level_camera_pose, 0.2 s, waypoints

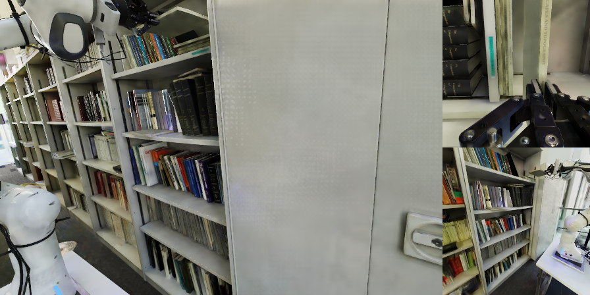R -196 -268 791, 61 -2 79, -1 -100 -2, 10. Camera 621, -2 22 97, 100 9 0
R451433448561498579499400498010

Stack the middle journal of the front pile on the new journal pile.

R454434452561498579499400498000
